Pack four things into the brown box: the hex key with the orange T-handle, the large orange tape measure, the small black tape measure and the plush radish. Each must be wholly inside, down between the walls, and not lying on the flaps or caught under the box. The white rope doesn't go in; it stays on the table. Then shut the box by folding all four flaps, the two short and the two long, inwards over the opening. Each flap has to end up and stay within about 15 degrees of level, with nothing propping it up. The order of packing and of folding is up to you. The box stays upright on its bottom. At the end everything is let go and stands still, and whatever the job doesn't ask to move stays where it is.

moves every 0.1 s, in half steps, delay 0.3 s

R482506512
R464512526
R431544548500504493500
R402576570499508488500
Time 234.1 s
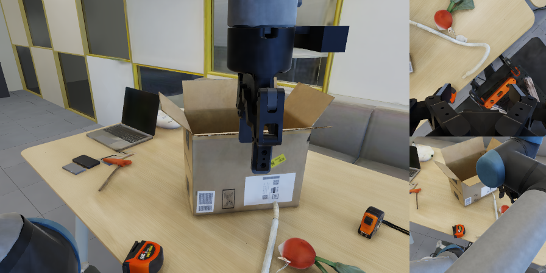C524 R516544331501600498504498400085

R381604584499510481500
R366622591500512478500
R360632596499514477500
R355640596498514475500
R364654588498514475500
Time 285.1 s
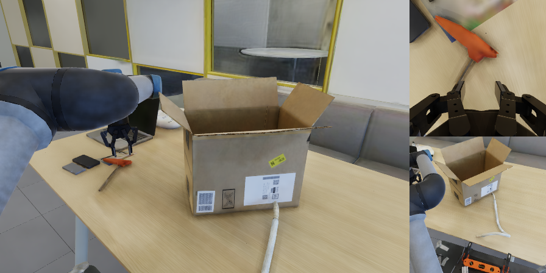C524 R424619483506598483594500535045

hold
R482498491
R465500480
R422498456
R384494433
R359462433514516503500
R347432436527530504500
R369392465535540506500
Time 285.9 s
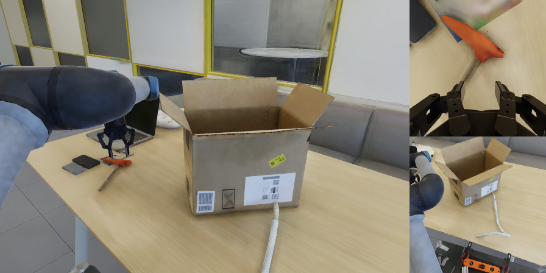C524 R420620481507598483594500535045

R395364490539544505500
R464370529539544505500
R524386558538542506500
R573454555540546507500
R604516544545550506500
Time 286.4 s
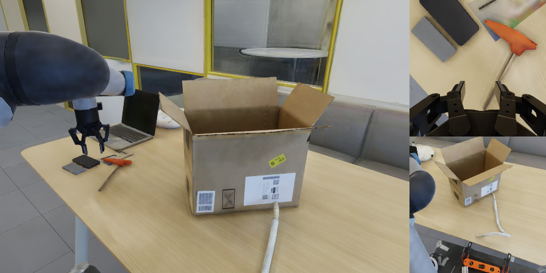C524 R400610474504600495598497521045

R605570521542548506500
R599602501541546504500
R577598492528532503500
R555584492520522501500
R534556494511512502500
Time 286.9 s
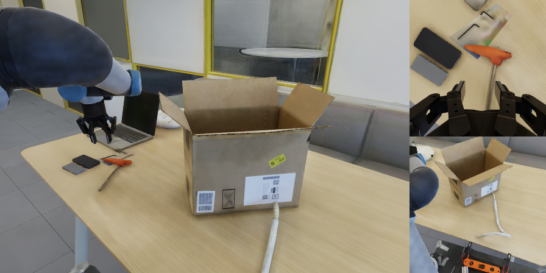C524 R409606481502599516600498497045

R521532496506506501500
R512520497
R507512496
R505508497
R505506497
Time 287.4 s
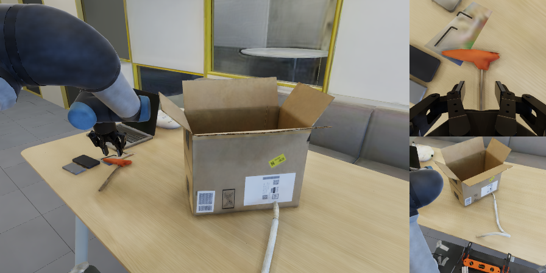C524 R416617481504597526599500486045

R505504497
R503502498
hold
hold
hold
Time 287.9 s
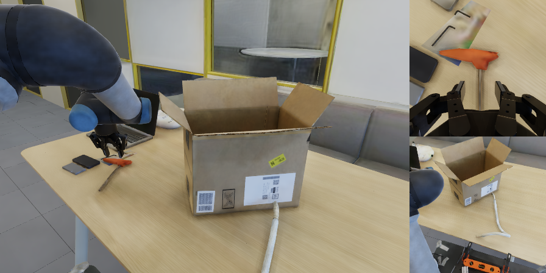C524 R417619480504597526599500485045

hold
R501508502
R501518504
R501534509
R502546513
R501550516
R502552518
R502548518
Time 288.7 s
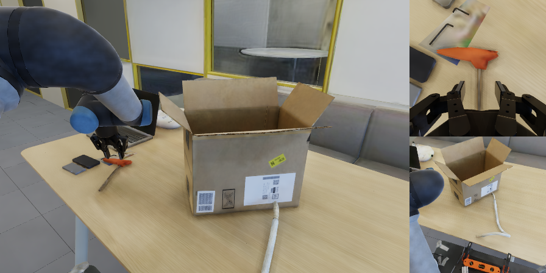C524 R417620480504597525599500485045

R502544518
R501536516
R502532513
R501522512
R501512509
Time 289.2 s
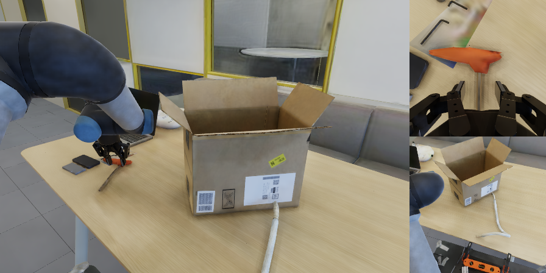C524 R417629482504597525599500485045

R500506507
R500500507
R499498506502498499460
R499498506502498499460
R501498504502498499460
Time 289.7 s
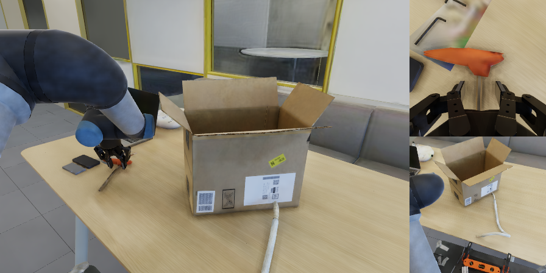C524 R418632483504597525599500485045

hold
R499498503500500500466
R500500500500500500481
R500500500500500500491
R499500498500500500491
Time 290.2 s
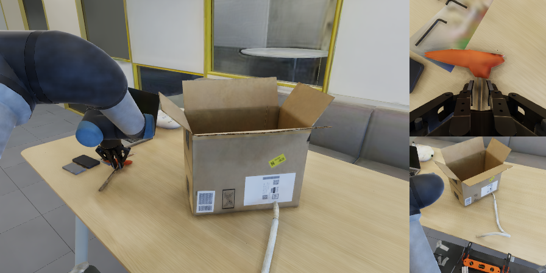C524 R418632484504597526599500486014

R499500498500500500491
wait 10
R502482499
R503464501
R497428492
R493396483
R479356461
R467328443
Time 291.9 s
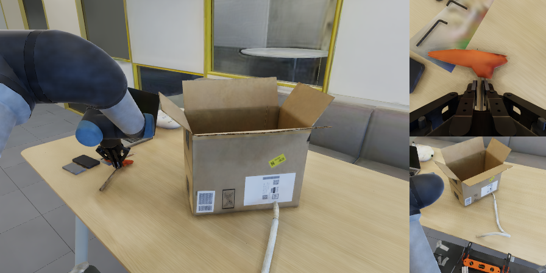C524 R418631484504597526599500486009

R463306426496508501491
R462292417493516500491
R490286413489524498491
R520284410486530497491
R555288413483534497491
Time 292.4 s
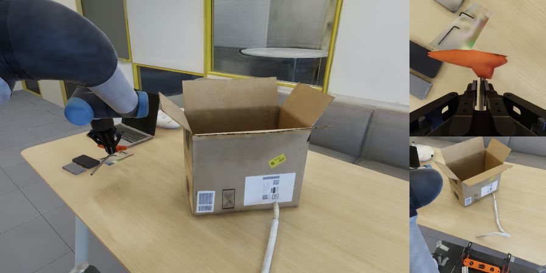C524 R414611478504597525599500485009

R582294414482538495491
R607300419482540495491
R622304424482540495491
R634310428482540495491
R644314431482540498491
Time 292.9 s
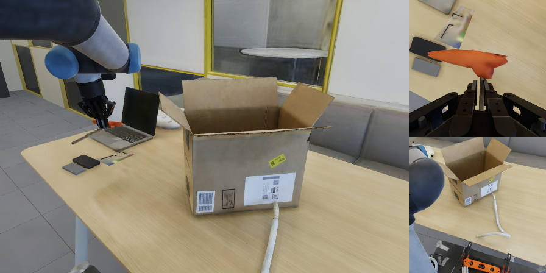C524 R416583466508598518596497472009

R657326432482540498491
R668334434482540498491
R684354438482540495491
R698372440482540495491
R711400446482540495491
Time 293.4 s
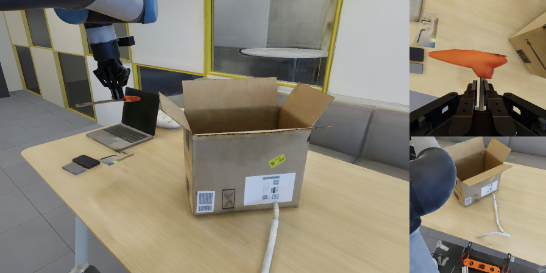C524 R438554454513599504587491452009

R721422449482540495491
R726452458482540495491
R731478464481540496491
R732510473481540496491
R731532479481540496491
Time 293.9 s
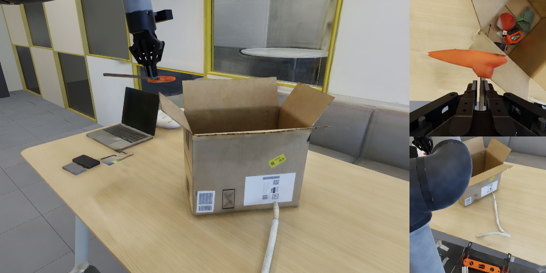C524 R464538447515599493577484438009

R729550483482538498491
R726562486483536497491
R726568489487528499491
R724572490492518498491
R715570491494510499491
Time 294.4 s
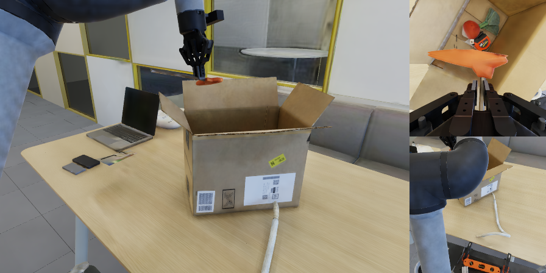C524 R498538442514597480562476425009

R705570491497506499491
R666564493
R628556494
R584540497
R551526497
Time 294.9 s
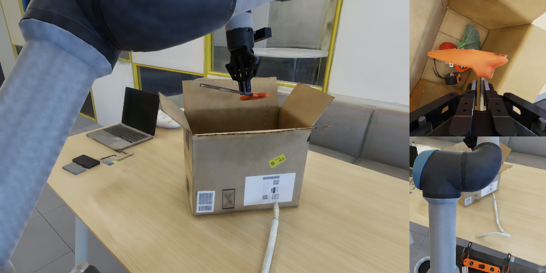C524 R533549441512596473553471420009

R529514500
R517506501
R510502501
R507500500
R506500501
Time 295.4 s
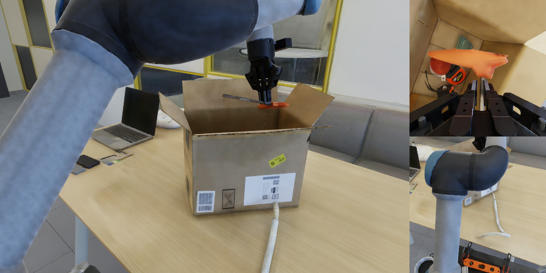C524 R545555440512596473552471420009

hold
hold
hold
hold
hold
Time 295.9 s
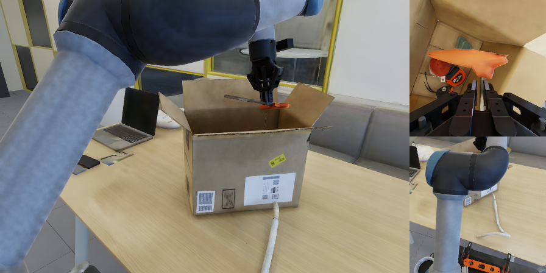C524 R546555440512596473552471420009

hold
R501524502
R502548503503500501491
R504596507504500502491
R506636508508502504491
R503666505508502504491
R499684503509502506491
R497694499508502504491
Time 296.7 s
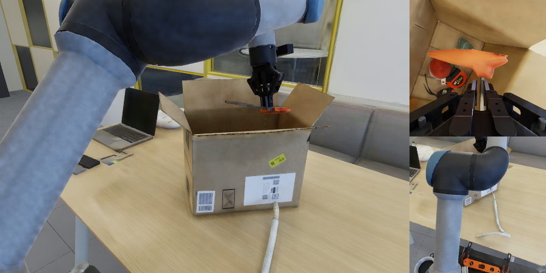C524 R547559441512596473552471420009

R496700498
R495692496
R497680495
R497650495
R497624495
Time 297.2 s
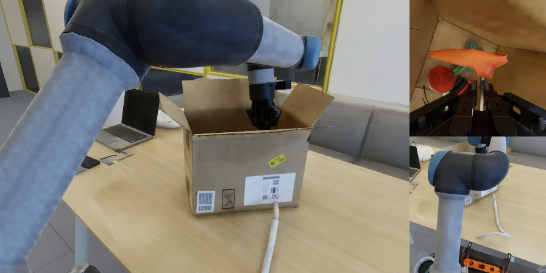C524 R547588442509597478552476418009

R498602497
R498586497
R498570497
R496558498
R496542498
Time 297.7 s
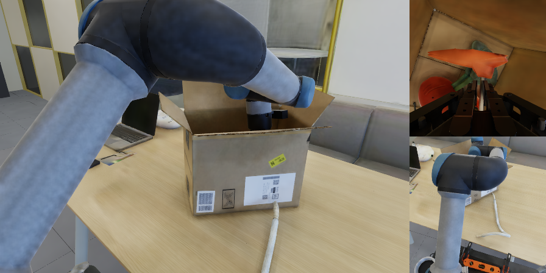C524 R547609442509597478552477418009

R496528498
R496518498498500501524
R495510496498500501524
R496506498498500501524
R496504498498500501524
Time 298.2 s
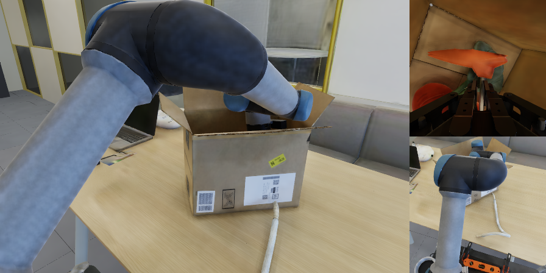C524 R547616442509597478552477418009

R499500498500500500518
R499500498
hold
hold
R501496502
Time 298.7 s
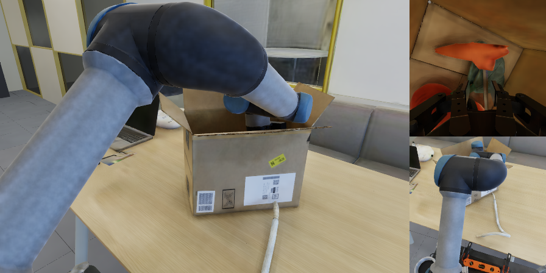C524 R547618441509597478552476418033

R501494502
R501494502
R501494502
R501494502
R501496502
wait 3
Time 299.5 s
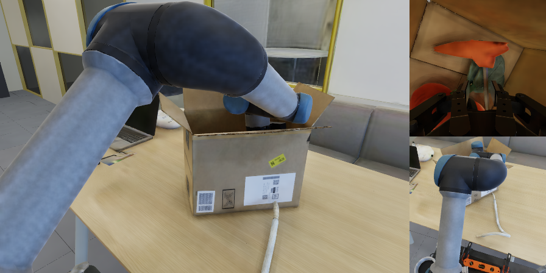C524 R547618441509597478552476418033

hold
R500480500
R500462500
R500422500
R500390500
R498350501
R498318501
R496296501504502502467
R494282502509504506467
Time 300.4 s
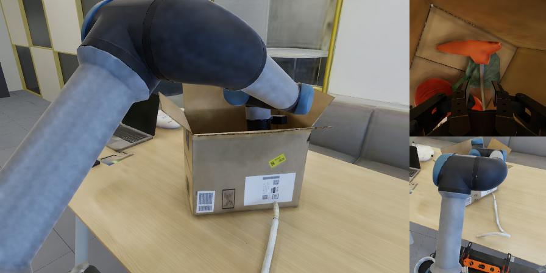C524 R547610441509597478552476418033

R506276498519510511467
R523274494530514516490
R554282488538520521478
R583290481543522524494
R616306476545522525500
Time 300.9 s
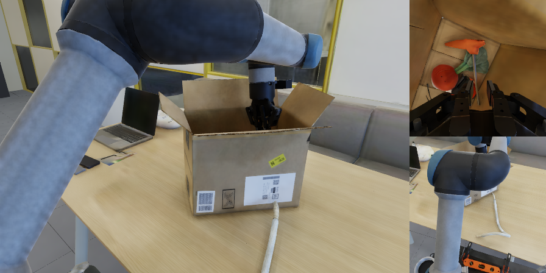C524 R547580442507598481551481416014

R640320472547522527500
R665338470548522526500
R683352468548524526499
R700414468545522525499
R710472469544522526499
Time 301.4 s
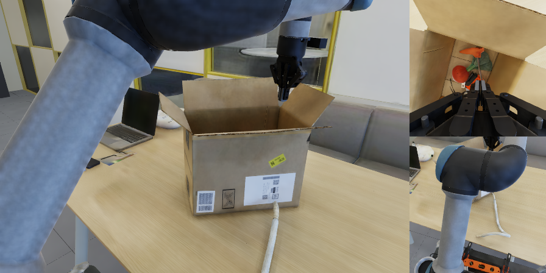C524 R560550440494600503543505410001

R684546481540520524499
R654604494539520522499
R595644516532516519499
R543666536527514516499
R478618524514510510499
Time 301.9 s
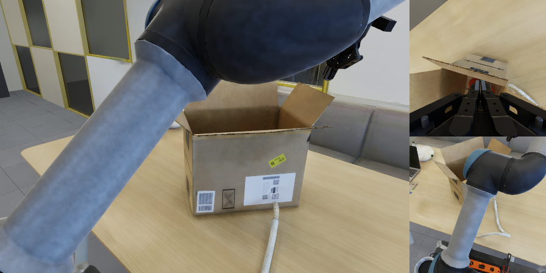C524 R588538436483595528530532410001

R427560505506506506499
R391506488491504497499
R372472477479502490499
R359472471466500484499
R352480469457500478499
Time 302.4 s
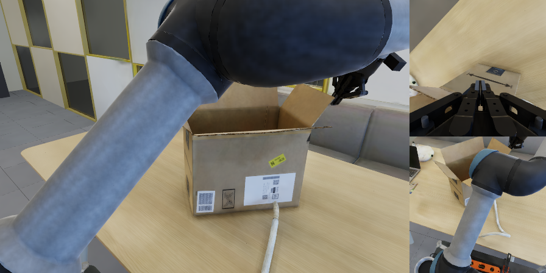C524 R594555439479589540522544413001

R353512470452500474499
R356540471449500474499
R378568475449500474499
R399586478453500476499
R428590483463500481499
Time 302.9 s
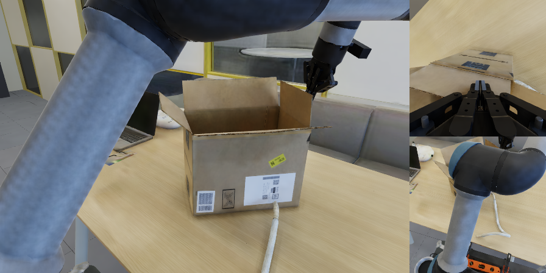C524 R572552435487596524525527407001

R451588487474500486499
R470576491484500491499
R484564494492500496499
R491546497
R496532498
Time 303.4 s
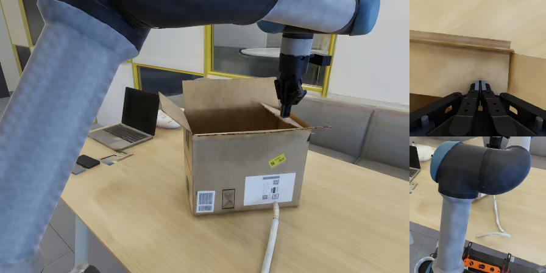C524 R557563433498600503526503404001

R498522497
R499516498
R499512498
R499508498
R500506500
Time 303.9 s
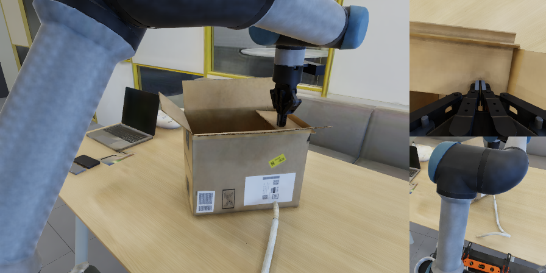C524 R556569432500600501526501404001

hold
hold
hold
hold
R500496500
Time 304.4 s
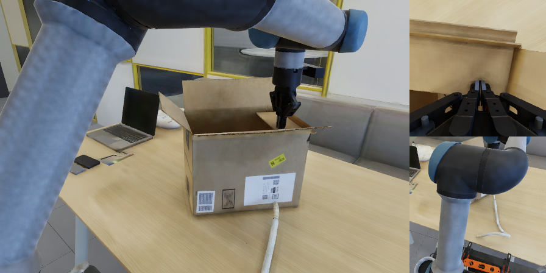C524 R556571432499600500526501404001

R500496500
R500496500
R500496500
R501496502
R506472501
R510450501
R467436498
R423430493
R374424490502502492499
R338420488503502486499
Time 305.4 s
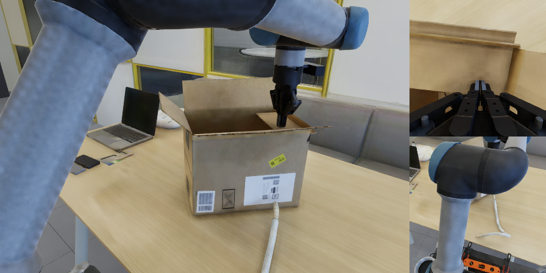C524 R556569432499600500526500404001

R315420486504502478499
R304418484507502471499
R297418484508502468499
R294418483509502467499
R293420481509502467499
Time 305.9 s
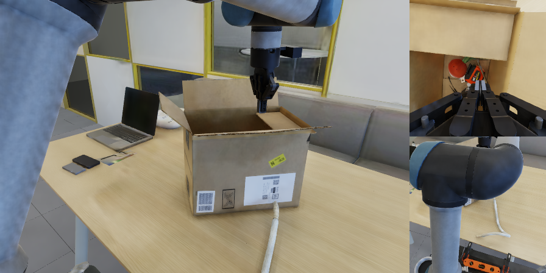C524 R538557431504600501526500403001

R291424482509502467499
R290428484509502467499
R285430484510502465499
R281454489509502467499
R278478494509502470499
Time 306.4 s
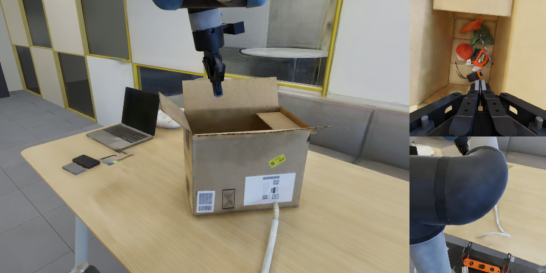C524 R507545430521598505525499403001

R293530503506500479499
R308574510506500487499
R359614515503500493499
R406644517
R474638519
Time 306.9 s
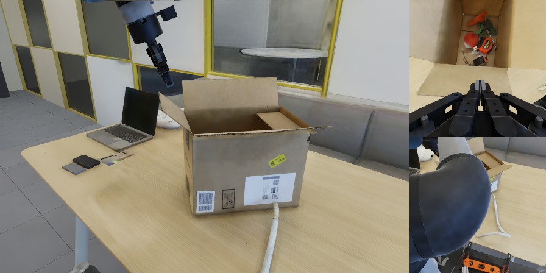C524 R478539429535593508524499403001

R530624521
R567558521499500506499
R589498518497500509499
R606462518493500519499
R620442521492500527499
